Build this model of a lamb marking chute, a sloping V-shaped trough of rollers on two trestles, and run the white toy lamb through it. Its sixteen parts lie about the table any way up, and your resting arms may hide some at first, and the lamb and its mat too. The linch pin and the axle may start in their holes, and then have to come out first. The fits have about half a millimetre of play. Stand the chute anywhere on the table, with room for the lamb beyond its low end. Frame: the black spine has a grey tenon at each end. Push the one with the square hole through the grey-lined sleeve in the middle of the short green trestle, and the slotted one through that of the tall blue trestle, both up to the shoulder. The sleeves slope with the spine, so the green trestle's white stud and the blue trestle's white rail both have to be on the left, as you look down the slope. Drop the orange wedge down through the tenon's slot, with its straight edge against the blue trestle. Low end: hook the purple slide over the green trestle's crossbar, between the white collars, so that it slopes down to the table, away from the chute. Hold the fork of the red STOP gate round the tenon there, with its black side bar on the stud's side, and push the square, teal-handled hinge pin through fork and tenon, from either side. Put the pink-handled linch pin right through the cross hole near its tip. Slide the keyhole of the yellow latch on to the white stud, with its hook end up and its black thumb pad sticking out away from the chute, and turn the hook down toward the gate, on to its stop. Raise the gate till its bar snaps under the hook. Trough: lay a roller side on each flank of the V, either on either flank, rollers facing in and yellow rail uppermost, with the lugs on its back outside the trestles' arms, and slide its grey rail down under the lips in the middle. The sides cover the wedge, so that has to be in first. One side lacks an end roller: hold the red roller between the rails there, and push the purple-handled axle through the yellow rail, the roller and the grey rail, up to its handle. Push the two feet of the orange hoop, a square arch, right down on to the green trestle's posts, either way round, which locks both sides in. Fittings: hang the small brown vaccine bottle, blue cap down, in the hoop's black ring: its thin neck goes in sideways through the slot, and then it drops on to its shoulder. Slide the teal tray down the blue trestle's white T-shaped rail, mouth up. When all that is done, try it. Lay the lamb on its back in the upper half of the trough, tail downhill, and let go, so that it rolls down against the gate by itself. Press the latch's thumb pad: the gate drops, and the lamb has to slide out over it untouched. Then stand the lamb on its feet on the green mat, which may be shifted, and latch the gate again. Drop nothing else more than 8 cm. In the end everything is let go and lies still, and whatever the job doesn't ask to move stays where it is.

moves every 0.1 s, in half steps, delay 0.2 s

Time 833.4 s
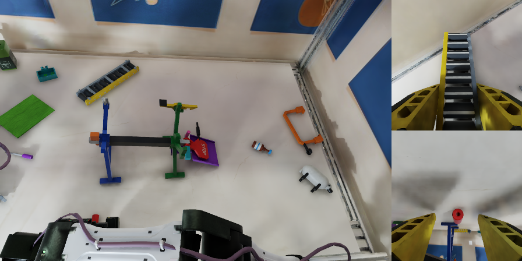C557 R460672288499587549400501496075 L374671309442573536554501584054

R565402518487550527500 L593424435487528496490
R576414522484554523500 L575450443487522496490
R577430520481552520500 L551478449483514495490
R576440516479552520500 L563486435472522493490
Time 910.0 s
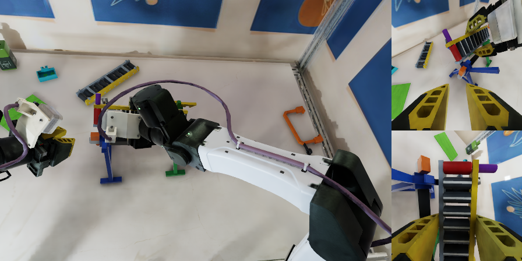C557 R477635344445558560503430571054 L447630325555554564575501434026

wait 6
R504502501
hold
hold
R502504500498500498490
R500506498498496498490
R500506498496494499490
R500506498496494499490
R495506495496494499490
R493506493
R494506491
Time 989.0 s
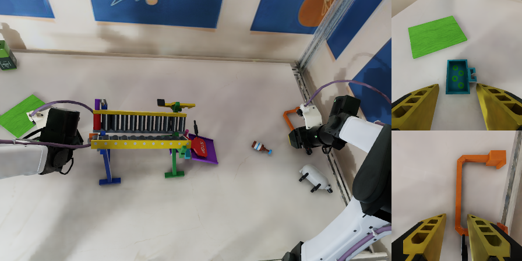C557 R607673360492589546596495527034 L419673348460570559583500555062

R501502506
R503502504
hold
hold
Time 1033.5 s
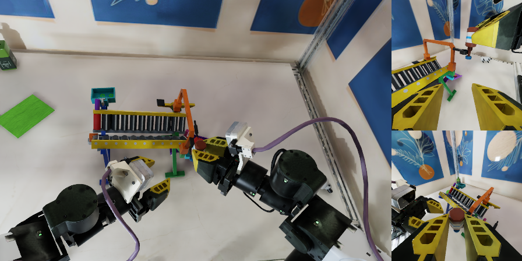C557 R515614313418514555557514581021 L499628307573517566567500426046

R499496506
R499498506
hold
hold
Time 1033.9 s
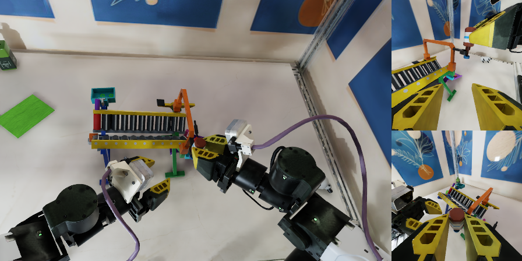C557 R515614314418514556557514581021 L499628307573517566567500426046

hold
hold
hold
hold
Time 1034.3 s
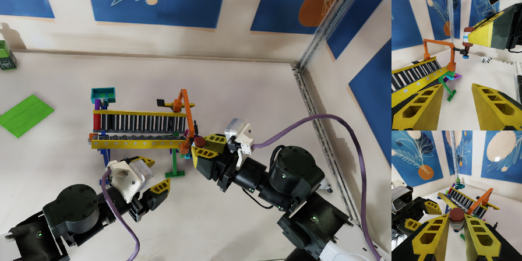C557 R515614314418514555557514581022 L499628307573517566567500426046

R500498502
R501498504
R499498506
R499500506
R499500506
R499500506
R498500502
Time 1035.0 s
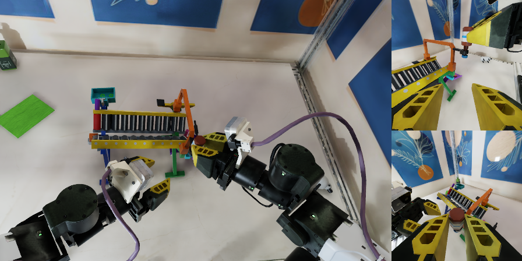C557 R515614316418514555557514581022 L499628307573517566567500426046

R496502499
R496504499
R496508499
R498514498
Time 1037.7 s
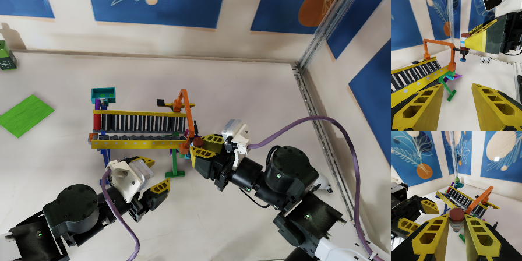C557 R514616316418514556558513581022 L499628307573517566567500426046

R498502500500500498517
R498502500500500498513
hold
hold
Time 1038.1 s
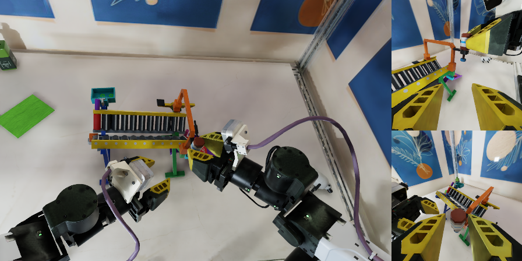C557 R514616316418514556558512581037 L499628307573517566567500426046

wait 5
R514518479491494494500
R526536456484488489500
R527532458486488489500
R543530451479482488500
R558536450471478485500
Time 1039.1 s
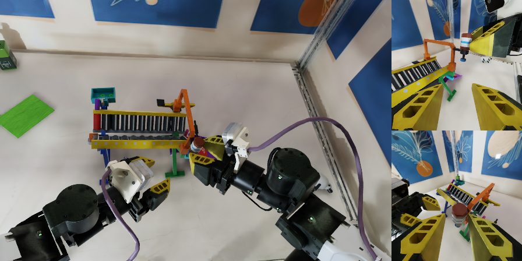C557 R516617313418517554556513582037 L499628307573517566567500426046

R548530454473480489500
R533508469477478494500
R520500488475478497500
R524506520467482500500
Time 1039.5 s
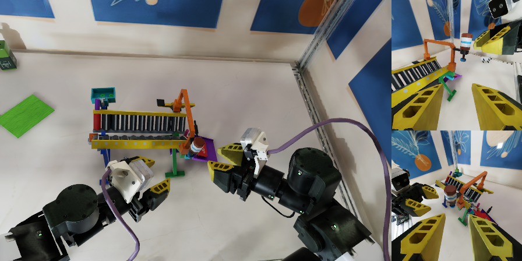C557 R525621310417527549555518582037 L499628307573517566567500426046

R519520533460482502500
R512538532452480503500
R508538529450480506500
R506534529449480510500
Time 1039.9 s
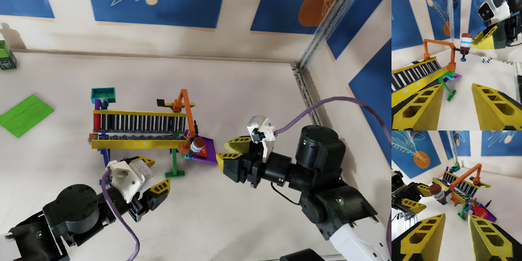C557 R530625319418538542554532577037 L499628307573517566567500426046

R506532529449480512500
R506534529446482515500
R505534526444484515500
R505532524442484515500
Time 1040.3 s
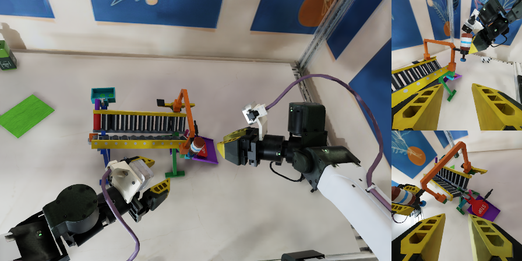C557 R532633329416546527551552569037 L499628307573517566567500426046

R505530524440486516500
R505528526438488518500
R504526522434490519500
R504526522433492521500
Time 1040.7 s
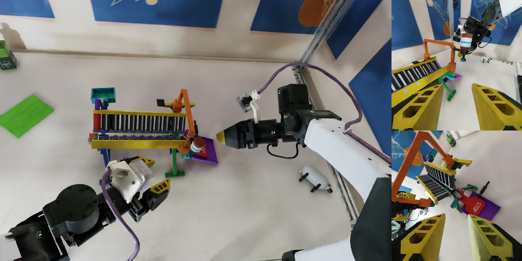C557 R534641339414550511547568556037 L499628307573517566567500426046

R502522522431492522500
R499524527433496523500
R496522531435498523500
R496506511447502520500
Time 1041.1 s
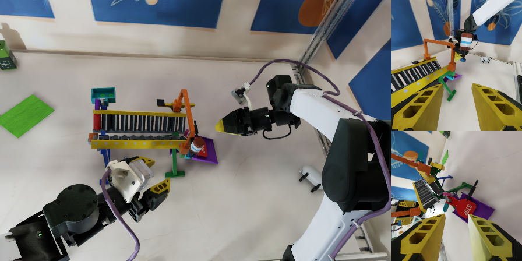C557 R534649349412548495542582540037 L499628307573517566567500426046

R490508510451504522500
R485508509453506521500
R483510516457508522500
R482508512463510521500
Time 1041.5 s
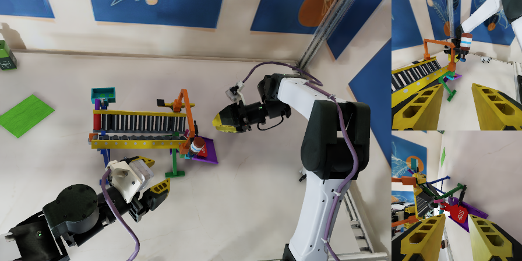C557 R533655355411543487539588527037 L499628307573517566567500426046

R483498507467512521500
R476492505471512518500
R472496501473510517500
R471502497473508517500
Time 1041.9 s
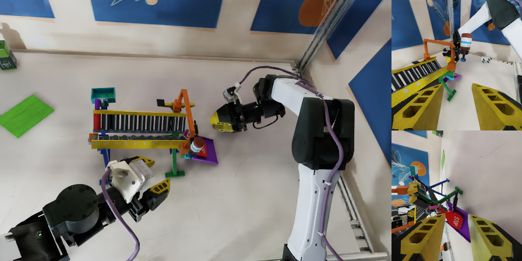C557 R532659358409539486536591520037 L499628307573517566567500426046

R474506493472508516500
R480510492470508516500
R482510489472508514500
R481512487470506514500
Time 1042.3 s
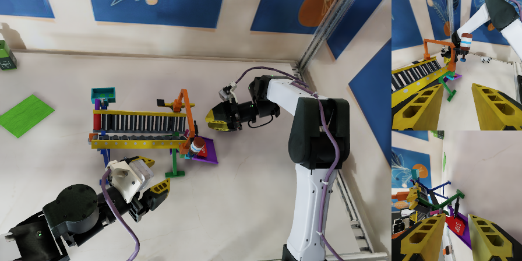C557 R528660359408537487534592518037 L499628307573517566567500426046

R481512485470506514500
R485508485472506514500
R491502485476506513500
R495500485476506513500
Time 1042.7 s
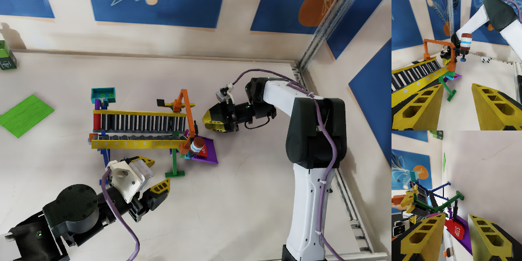C557 R527661359408536486533593515037 L499628307573517566567500426046

R495498487476504513500
R495496485476504513500
R497498486478504510500
R498494488483504507500
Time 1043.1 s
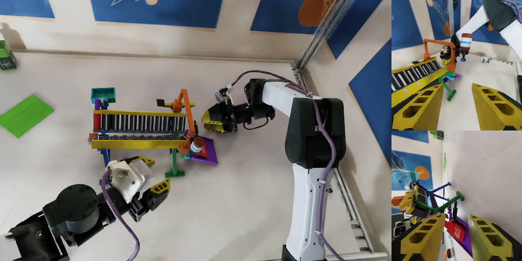C557 R526662359407533486531594513037 L499628307573517566567500426046

R500492490487502505500
R500496492492502502500
R501498496
hold
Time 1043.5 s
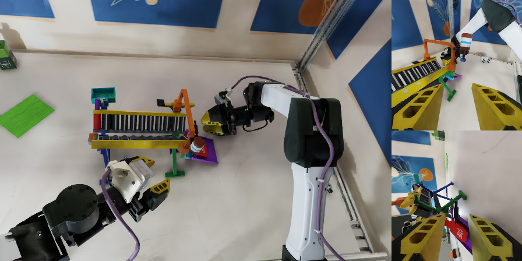C557 R525661357405528485528596504037 L499628307573517566567500426046

hold
R501496504
R503496504
R501496504
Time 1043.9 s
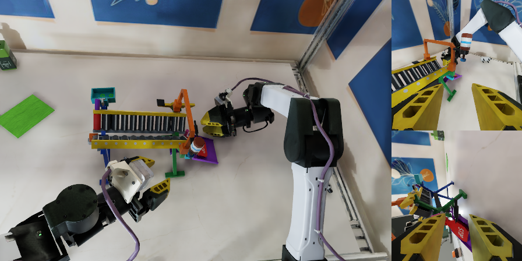C557 R525662357405528485528596503037 L499628307573517566567500426046

R501496504
R500496502
R501496504
R501498504
R495498505504500499491
R489502506506500499491
R483502507508500500495
R478498504508498500500
R474494503508498500500
R472490503508500500500
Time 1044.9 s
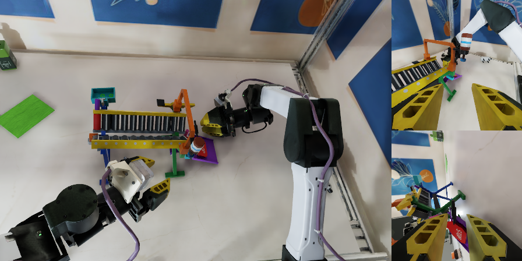C557 R524664357405529485529596503029 L499628307573517566567500426046

R474490503508500500500
R476486505508500500500
R481484508509500502500
R482486503509498502500
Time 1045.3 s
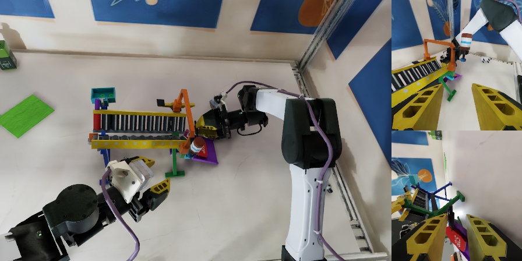C557 R521665357406529485529596503029 L499628307573517566567500426046

R482486499506498501500
R481484498506498501500
R483484497506498501500
R487482498506498501500
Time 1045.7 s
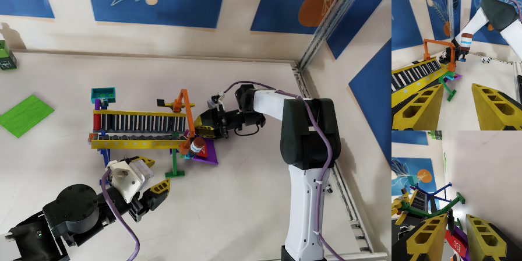C557 R520665356406529485529596503029 L499628307573517566567500426046

R490484500
R492484500
R492484500
R492484500
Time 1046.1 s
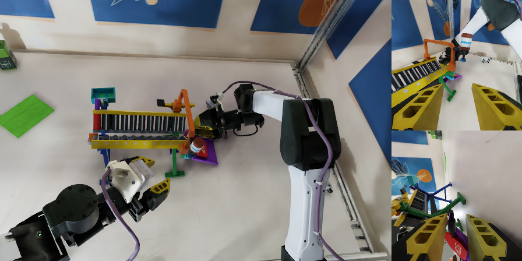C557 R519665356406529485529596504029 L499628307573517566567500426046

R494486499
R496490501
R500496502
hold
hold
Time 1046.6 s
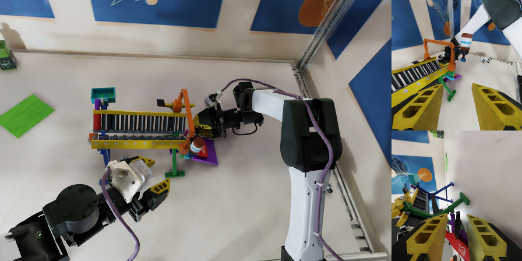C557 R518663356406529485529596506029 L499628307573517566567500426046

hold
R501496504500502500488
R499492506502502500488
R506488511504506499494
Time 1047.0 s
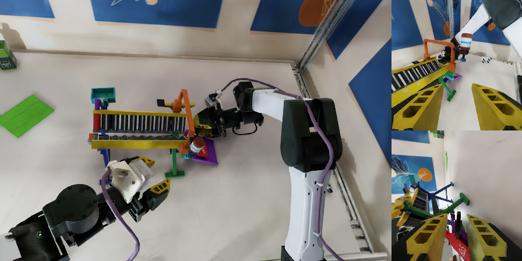C557 R518663356406529485529596506024 L499628307573517566567500426046

R513482516506510497500
R518478517505514495500
R518476519507516495500
R518472519507518495500
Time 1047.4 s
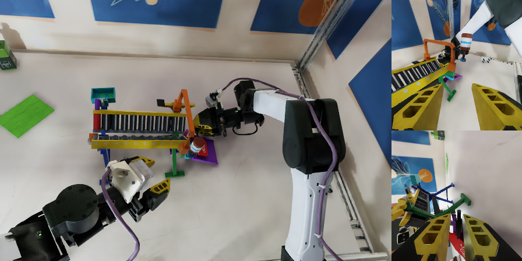C557 R518661356405530487530595506018 L499628307573517566567500426046

R518470519507520495500
R512468520509520492500
R510466519509520492500
R506466519511520492500
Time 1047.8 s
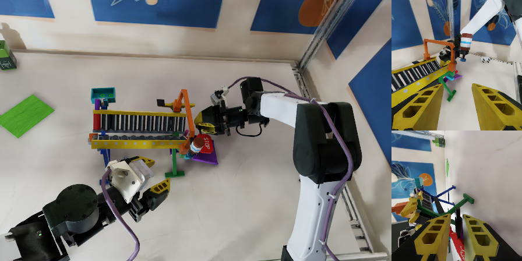C557 R520656356406533497533594505018 L499628307573517566567500426046

R503468518511520494500
R500466520511520496500
R494464523513520495500
R489458527515520503500
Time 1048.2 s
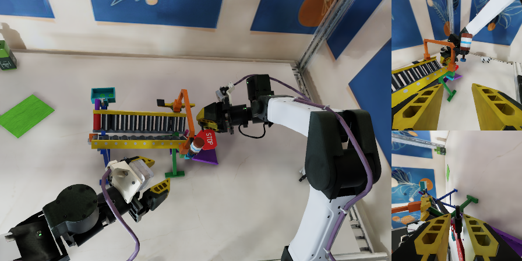C557 R521651356407535505536593505018 L499628307573517566567500426046

R485452525516520509500
R485452525515520515500
R483450526516522519500
R484462521513518516500
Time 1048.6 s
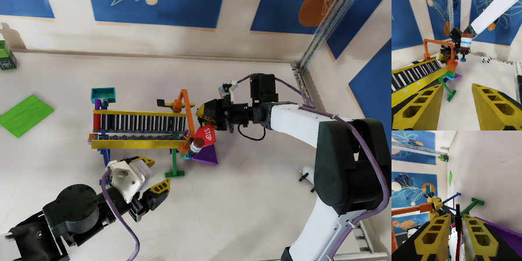C557 R519646356406533513533594505018 L499628307573517566567500426046

R487472517511514512500
R490478514509510506500
R492486512509510504500
R493490507509508502500
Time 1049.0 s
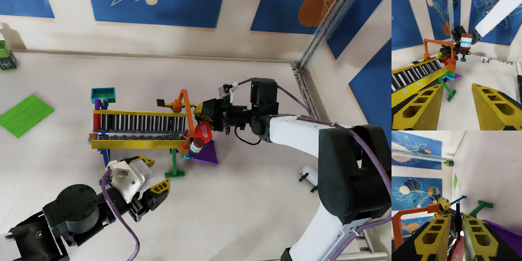C557 R517644355405527518527596503018 L499628307573517566567500426046

R493492507509508502500
R496490513508506500500
R496492513508506500500
R496492513508504500500
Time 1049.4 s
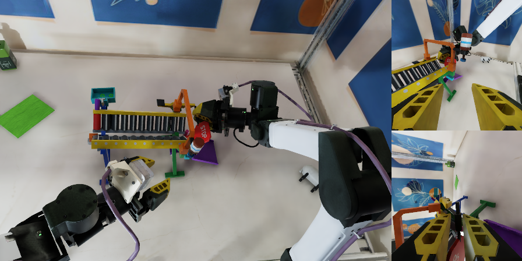C557 R517644354405525520526597502018 L499628307573517566567500426046

R496494513510504500500
R496494513510504498500
R498494513508504498500
R500496512508504498500
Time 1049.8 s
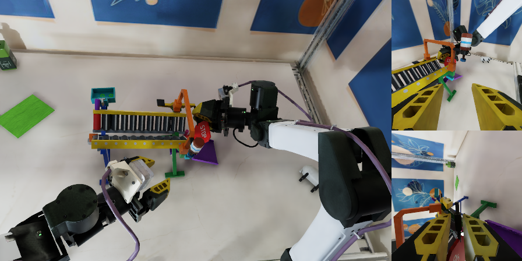C557 R516643354405525520526597502018 L499628307573517566567500426046

R500496510506502499500
R500496508
R501498504
hold
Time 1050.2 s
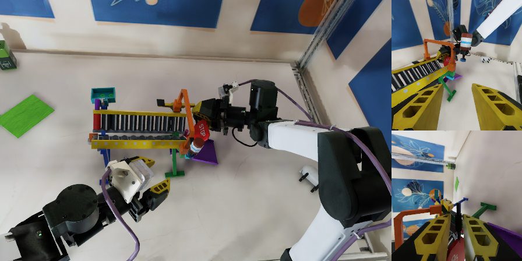C557 R516643356406525523526596504018 L499628307573517566567500426046

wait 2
R497486507505506505500
R492474514508510511500
R490474510507514513500
R488482500501514514500
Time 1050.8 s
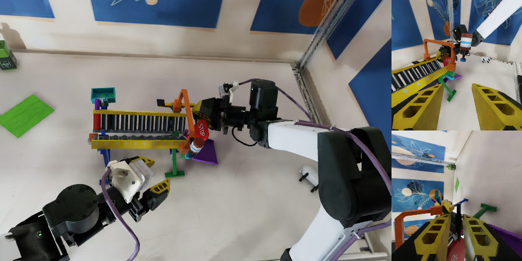C557 R516641357406523525525596507018 L499628307573517566567500426046

R487486498499514515500
R483484497499512515500
R480484494499510515500
R480486492499508515500
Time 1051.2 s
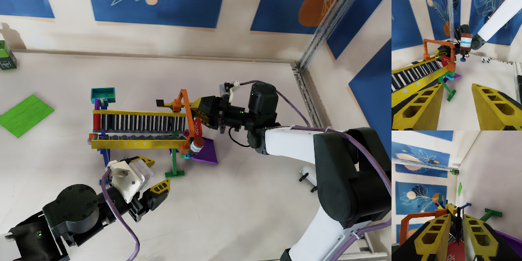C557 R514640357407518532521598506018 L499628307573517566567500426046

R481492487498506513500
R479496486498502511500
R479498484499498506500
R478500482499494504500
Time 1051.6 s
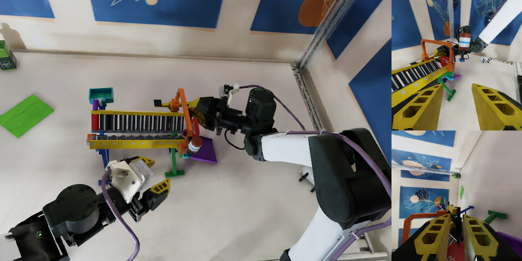C557 R513640357408515537518598504018 L499628307573517566567500426046

R480502481499492504500
R484502483499492504500
R484502483497492505500
R484502483497492505500
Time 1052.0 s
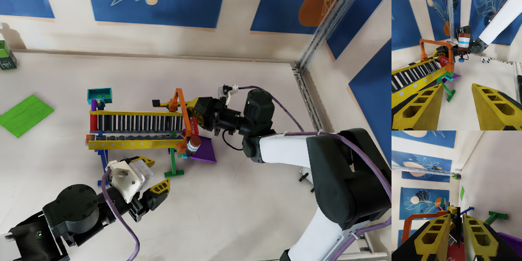C557 R512640357409515538518598504018 L499628307573517566567500426046

R484502483497492505500
R484502483499492504500
R487502484499492504500
R489502488498494502500
R501508496
R506510499
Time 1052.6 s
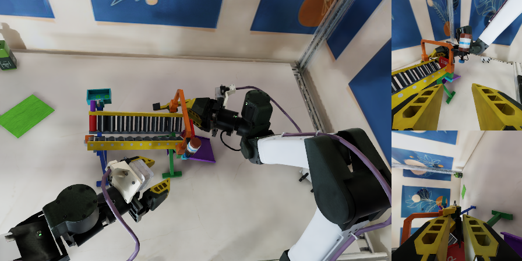C557 R510639355407513535516599505018 L499628307573517566567500426046

R506510499
R504508499
R506508501
R507508503
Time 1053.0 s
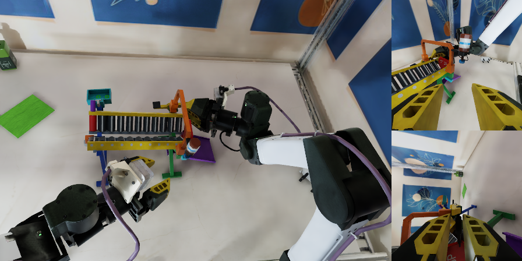C557 R509639355407512534515599505018 L499628307573517566567500426046

R504508501
R502508502
R502508502
R503506504
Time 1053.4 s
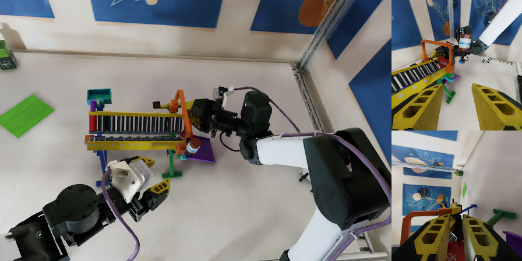C557 R509639354407512533515599505018 L499628307573517566567500426046

R503506504
R504510499498500500500
R507514497
R515512491498498500500
R520504490
R529494490502498500500
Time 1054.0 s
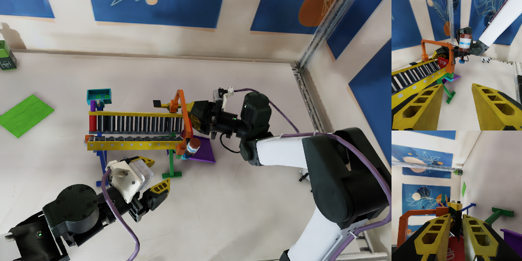C557 R510641353406514532515599503018 L499628307573517566567500426046

R530486488
R530484488
R522484488
R517476491508498498500
